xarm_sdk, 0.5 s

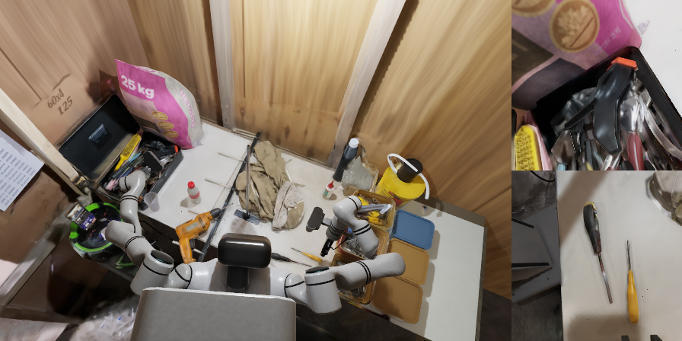R 209 -317 134, -16 5 -99, 91 -37 -17, 27. L 554 486 91, 66 11 -74, -50 -67 -55, 14. Camera -180 -49 1373, 51 3 -86, 8 -100 2
right.set_servo_cartesian([208.8, -317.3, 133.6, -170.2, 0.8, 68.3])
right.set_gripper_position(355)
left.set_servo_cartesian([554.0, 485.6, 90.8, -143.6, -22.8, -52.7])
left.set_gripper_position(192)

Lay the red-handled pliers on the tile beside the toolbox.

right.set_servo_cartesian([208.7, -317.2, 133.4, -170.2, 0.8, 68.3])
right.set_gripper_position(364)
left.set_servo_cartesian([549.4, 483.1, 95.6, -144.8, -19.9, -50.5])
left.set_gripper_position(0)
